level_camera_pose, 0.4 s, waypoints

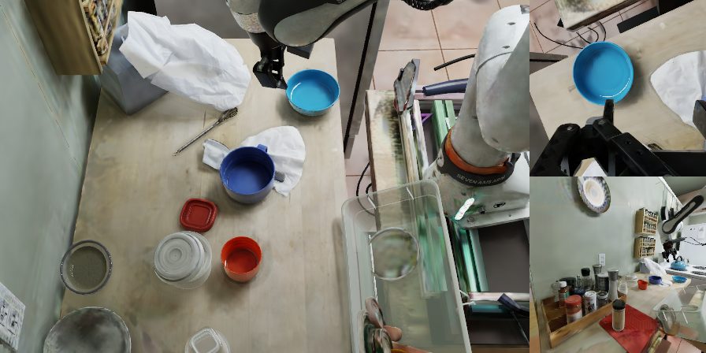R 41 807 731, 28 95 14, -37 24 -90, 73. Camera 1012, 0 85 53, 100 0 0
R510702433528595514463524410073

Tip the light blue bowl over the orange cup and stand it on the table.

R511730442521596517426527439040
